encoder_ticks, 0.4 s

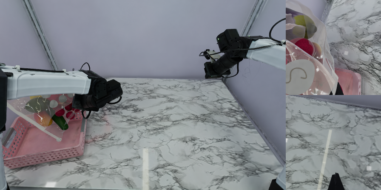R joints 11 111 104 -49 0 0, 490 -313 204, 54 10 -83, 18 -98 0, 0. L joints -41 114 86 -67 -55 -51, 361 270 140, 50 65 -57, 32 -75 -58, 3. Camera -89 2 574, 76 -1 -65, 0 -100 2
2168,3311,3226,1486,2044,2050,0,1585,3345,3030,1282,1423,1467,3

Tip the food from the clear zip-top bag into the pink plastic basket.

2168,3311,3226,1486,2044,2050,0,1600,3320,3017,1278,1397,1461,0
